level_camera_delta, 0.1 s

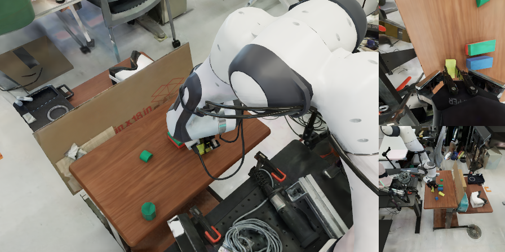R 47 951 643, 0 100 0, -49 0 87, 29. Camera 972, 0 79 61, 100 0 0

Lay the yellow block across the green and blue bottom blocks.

R484461510499492499472
